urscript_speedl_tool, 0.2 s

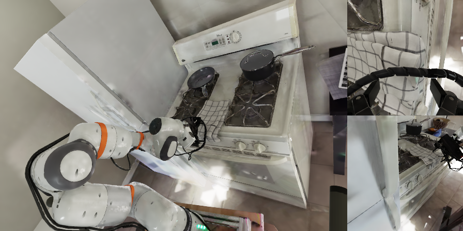R -252 702 636, 25 87 43, -42 50 -76, 87. Camera 735, -36 59 72, 85 53 0

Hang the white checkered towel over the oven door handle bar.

speedl(in_tool([0.000, -0.017, 0.015, 0.02, -0.01, -0.01]), a=5)
rq_move(56)
